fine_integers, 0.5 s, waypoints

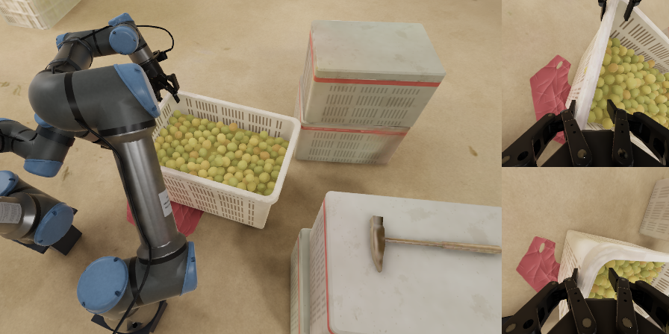R 580 146 278, 0 -47 -89, 52 -76 40, 56. L 359 84 286, 50 -11 -86, 52 -75 40, 57. Camera 42 -585 1073, 48 32 -82, 56 -83 0
57954,14609,27810,25730,7138,-1814,5596,35851,8409,28591,26252,9299,6579,5697

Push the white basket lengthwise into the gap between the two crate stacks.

58024,14654,27796,25754,7156,-1789,5640,35902,8893,28617,26253,9300,6563,5621
